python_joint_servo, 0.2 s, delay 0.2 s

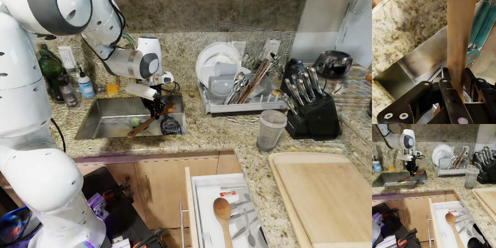R joints 12 8 17 -131 -3 137 11, 450 252 225, -3 -2 -100, -32 95 -1, 25. Camera 53 -447 779, 51 61 -61, 77 -64 0
arm.servo_j([0.207, 0.136, 0.305, -2.291, -0.051, 2.389, 0.199])
arm.gripper.move(0.025)

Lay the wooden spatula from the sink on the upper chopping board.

arm.servo_j([0.120, 0.053, 0.248, -2.390, -0.021, 2.446, -0.110])
arm.gripper.move(0.000)
